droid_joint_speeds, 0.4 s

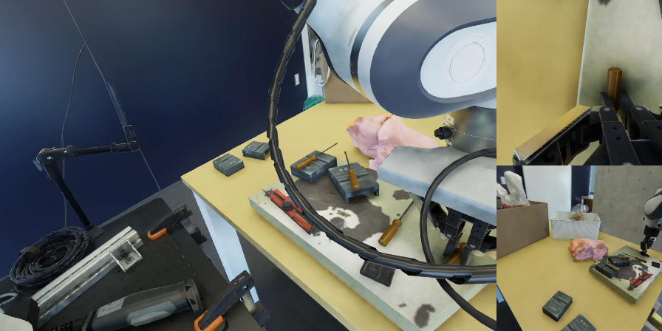R joints -14 44 -14 -97 16 140 -35, 599 -300 57, 0 0 -100, 3 100 0, 13. Camera 294 -361 377, 39 78 -49, 81 -55 -22

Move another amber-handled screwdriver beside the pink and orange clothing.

[0.04, -0.29, -0.06, -0.05, -0.09, -0.24, 0.06, 1.00]
